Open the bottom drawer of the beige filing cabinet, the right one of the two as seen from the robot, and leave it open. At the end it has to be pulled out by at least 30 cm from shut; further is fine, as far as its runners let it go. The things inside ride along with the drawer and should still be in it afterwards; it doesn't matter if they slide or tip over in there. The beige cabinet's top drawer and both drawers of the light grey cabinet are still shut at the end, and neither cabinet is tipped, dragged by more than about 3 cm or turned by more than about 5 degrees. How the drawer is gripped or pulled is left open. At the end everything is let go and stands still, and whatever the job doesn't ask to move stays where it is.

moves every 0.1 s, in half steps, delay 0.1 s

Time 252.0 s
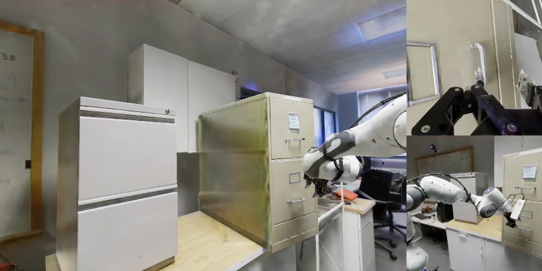C497 R624560492497573568529566430044e611494336

R496504542507488491500
R498494529506494493500
R497486520505496496500
R499484513
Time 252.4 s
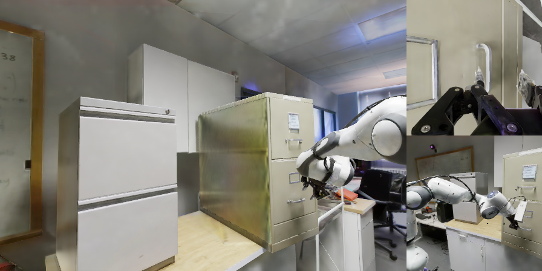C497 R623563497496572569536566434044e606496341

R498484511
R497486510
R497490510
R498496507
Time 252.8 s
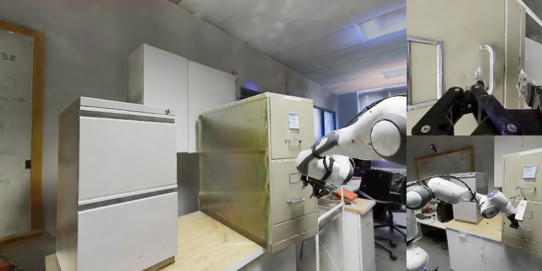C497 R623562498496571570536567435044e606496342

R498500505
hold
hold
hold
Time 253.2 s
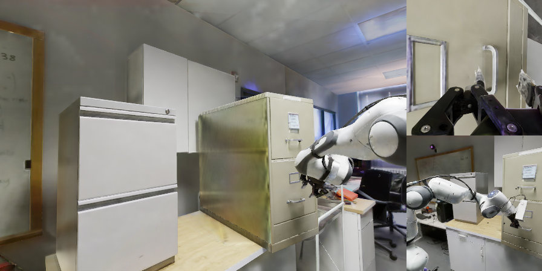C497 R623561499496571571537567435044e606496342

hold
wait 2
R502514512
R505528526
R504542539
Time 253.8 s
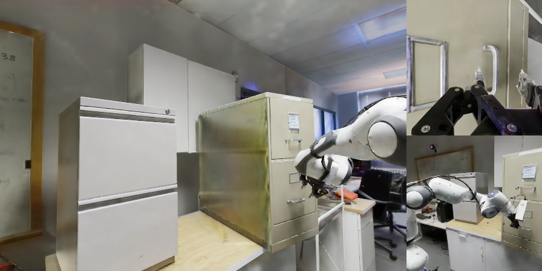C497 R623562499495570571536567436044e605496343

R502550546
R498552548
R497546544
R499534537
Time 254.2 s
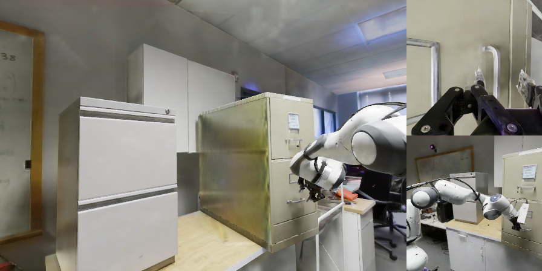C497 R622569504495571571536567436044e601499349

R500526530
R500520523
R501516519
R503512514
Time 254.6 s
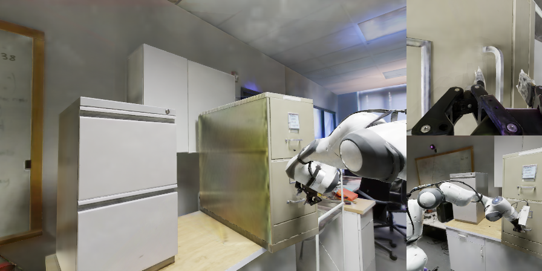C497 R621573508496571571537567435044e598502354

R502512512500500500493
R502514512500500500493e515506512
R503512509500500500494e517504511
R505512509500500500494
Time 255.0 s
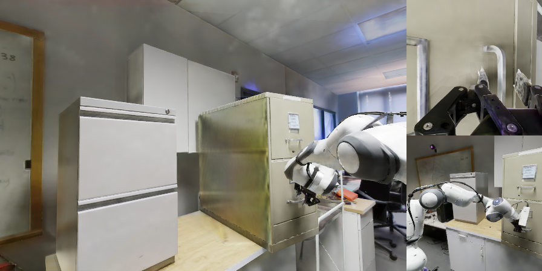C497 R620575509495571571536567435037e598503356

R508510505499500498494
R507506506499498498495
R506504504
R506502504
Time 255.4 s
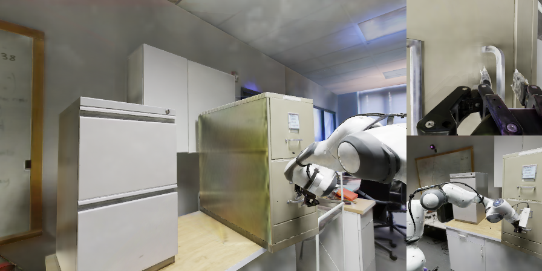C497 R620576510495570571536567435031e599503357

R505502502
R505502502
R505502502
R505502502
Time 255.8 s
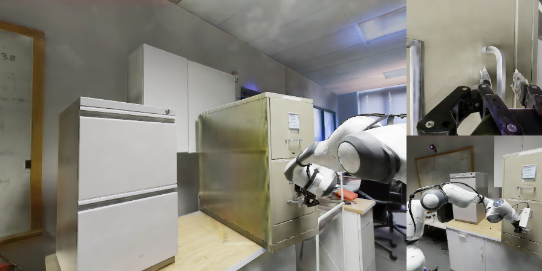C497 R620576510495570571536567436031e599503357

R504500500
hold
hold
hold
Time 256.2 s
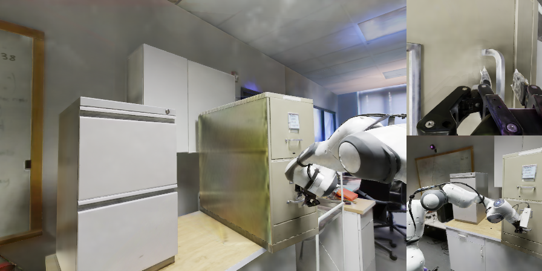C497 R621576510495570571537567436031e600503357

hold
hold
hold
R500500500499502503469
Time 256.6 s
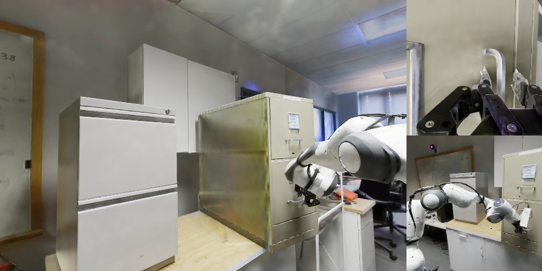C497 R621576510495571571538567436031e600503357

R500500500499502503469
R500500500500502500472
R500500500500500500481
R499502498500500500488
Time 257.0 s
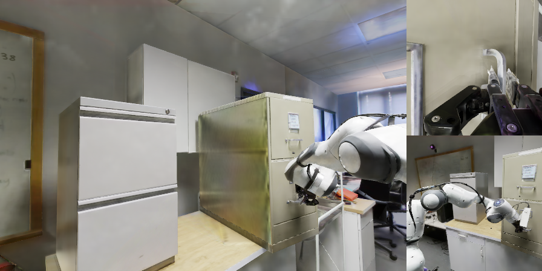C497 R620576510495571571537567436012e600503357

R499502498500500500488
R499502498500500500488
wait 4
R510502486
R517500472
R534500443
R550500415
R573500375
R593500342
R607500316
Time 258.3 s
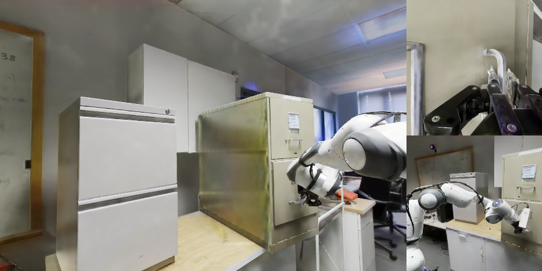C497 R623576506496570571537567436012e602501353

R614500302496500500490
R619500296
R619500296
R616500301497502499490
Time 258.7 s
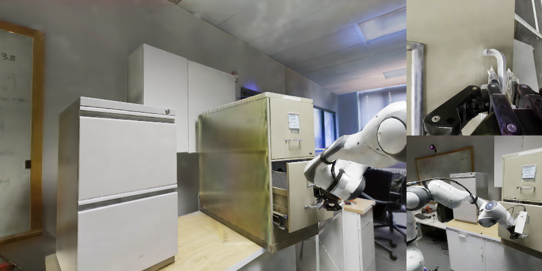C497 R635576484495572569538565434012e611495335

R614500306
R613500309497504499490
R610500314
R604500327497504499490e543522328
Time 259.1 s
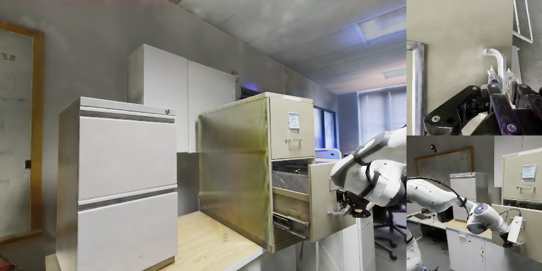C497 R648576462496574567539563433012e618493316

R598500338e538530339
R583500362
R573500381501502502490
R559500406
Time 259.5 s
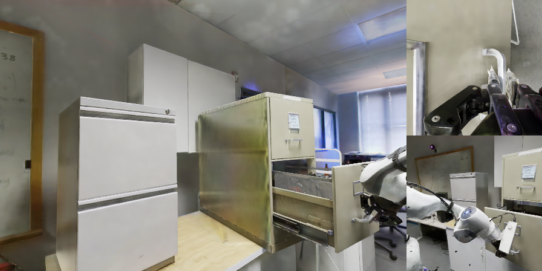C497 R658576444498575566540561432012e622495299

R548500427e516528424
R536500448e517522442
R528500462
R522500473
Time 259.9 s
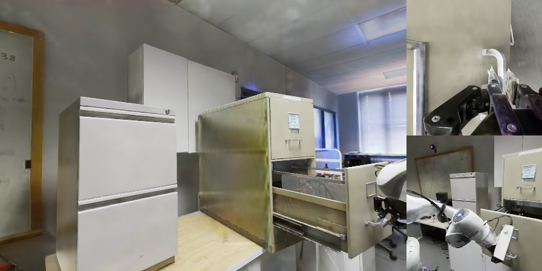C497 R661576438498576566540561431012e623497292

R520500478
R518500480
R516500481
R516500481
R516500481
R514500486501502504518
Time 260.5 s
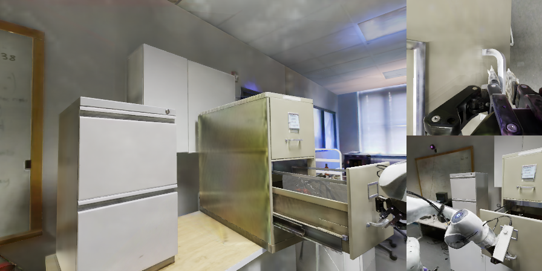C497 R661576437498575566540561431012e623498291

R511500494501502504518
R512494491501502504518
R508490488501500502511
R508474480501498502509e511518462
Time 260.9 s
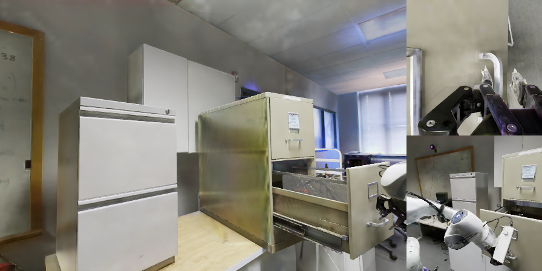C497 R663576437499575566539561431029e624498290

R510462469501498502506e510524447
R511442460500498504520
R512426451500498506514
R507420455500496506513
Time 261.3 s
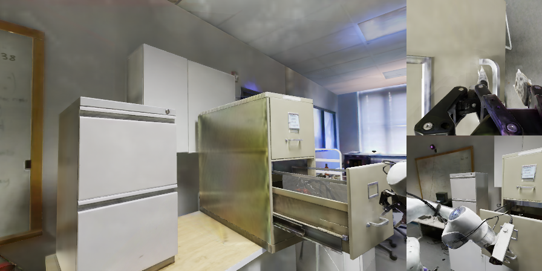C497 R667569434501575566539560431045e623500286

R501418463500496506505
R491444476
R487470483
R486494490
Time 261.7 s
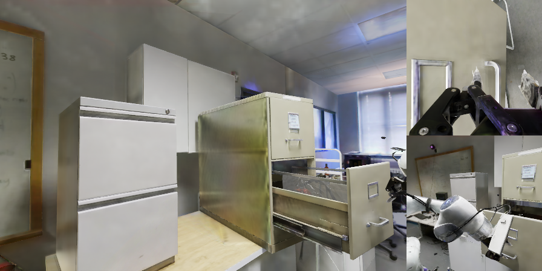C497 R669559430499574567539562432050e622502280

R486504492
R486506492
R489506493
R489502493
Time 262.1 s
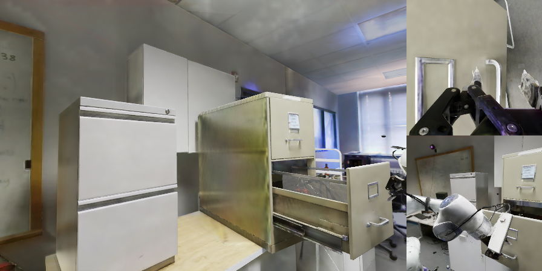C497 R668559430499575567539562432050e622503279

R492500496
R495498498
R497498499
hold
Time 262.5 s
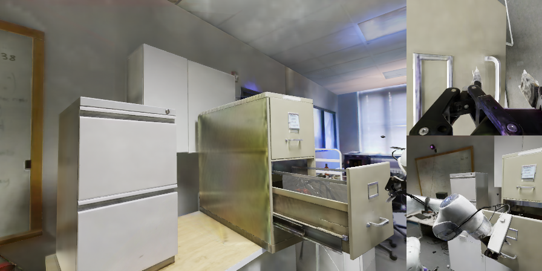C497 R667559429498575566539561431050e622503279

hold
hold
hold
hold
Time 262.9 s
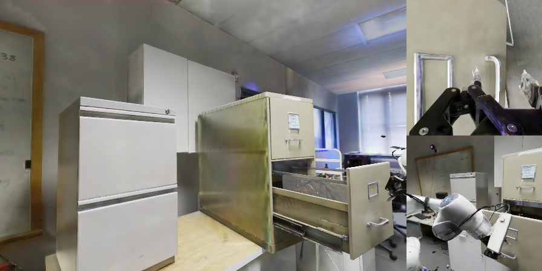C497 R667559429498575566539562431050e622503278

hold
hold
hold
hold
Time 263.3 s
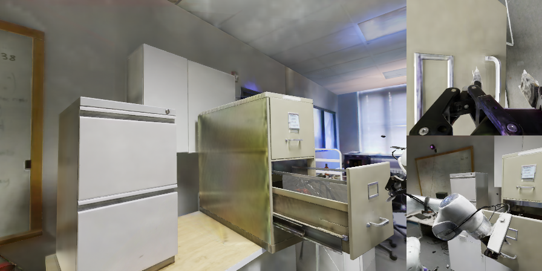C497 R667559429498575566539562431050e622503278

hold
hold
hold
hold
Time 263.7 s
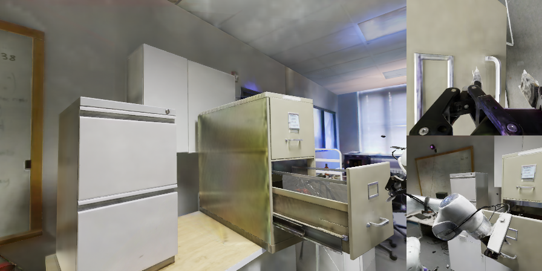C497 R667559429498575566539562431050e622503278

done
